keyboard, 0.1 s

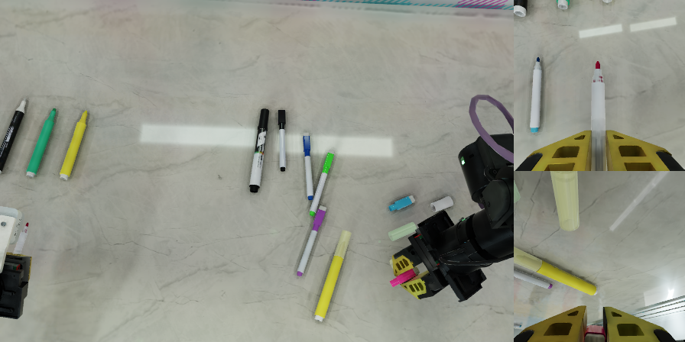R 203 677 101, -45 87 -20, 47 4 -88, 10. L -331 677 121, -2 85 53, 98 12 -14, 8. Camera 755, 0 94 35, 100 0 0

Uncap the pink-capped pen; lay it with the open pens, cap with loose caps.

R> d4 f8 s1 e1 x10 L> a11 f8 w3 q1 l1 x8
